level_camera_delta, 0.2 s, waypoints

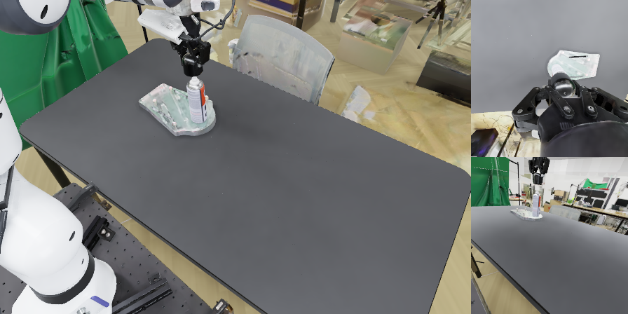R -124 587 811, 1 100 -1, -76 1 65, 53. Camera 828, 0 77 63, 100 0 0

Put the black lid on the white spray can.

R501523516501500502460
